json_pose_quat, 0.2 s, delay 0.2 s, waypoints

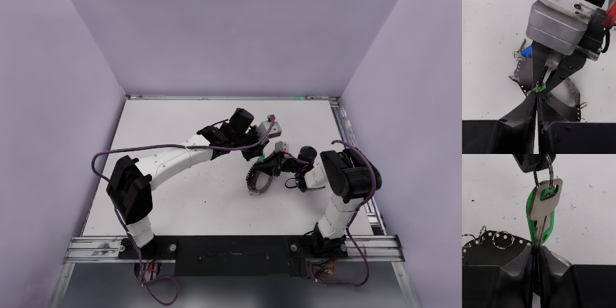R 294 -98 91, 16 99 -4, 99 -16 -1, 2. L 295 -102 195, 23 -77 -59, -96 -28 0, 3. Camera -110 11 854, 52 -1 -86, -1 -100 0
{"right": {"position": [0.294, -0.098, 0.091], "rotation": [0.453, -0.550, -0.466, -0.525], "gripper": 0.002}, "left": {"position": [0.295, -0.102, 0.195], "rotation": [0.272, 0.715, -0.534, 0.360], "gripper": 0.003}}

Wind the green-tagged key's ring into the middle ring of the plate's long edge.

{"right": {"position": [0.295, -0.098, 0.090], "rotation": [0.451, -0.555, -0.462, -0.525], "gripper": 0.000}, "left": {"position": [0.296, -0.104, 0.193], "rotation": [0.229, 0.736, -0.563, 0.297], "gripper": 0.000}}
